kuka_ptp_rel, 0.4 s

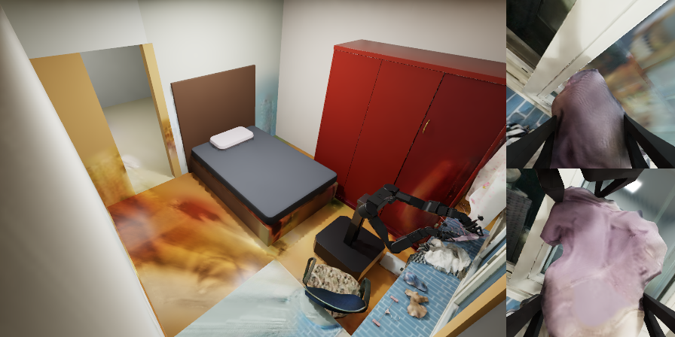R joints -62 4 55 -86 9 -30 52, 723 25 214, 98 10 20, -1 -88 47, 95. L joints 98 -3 -48 52 82 75 -34, 823 102 315, 89 2 -45, 34 -69 64, 66. Torso joints 180. Base. Camera 663 -1976 1852, -62 50 -61, 63 78 0

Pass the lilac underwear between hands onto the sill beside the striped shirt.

R: PTP_REL {A1 -0.25, A2 -0.24, A3 -0.01, A4 0.11, A5 -0.13, A6 -0.10, A7 -0.25}
R: GRIP(53.9)
L: PTP_REL {A1 0.09, A2 -0.08, A3 0.01, A4 0.19, A5 -0.15, A6 -0.14, A7 -0.14}
L: GRIP(97.3)
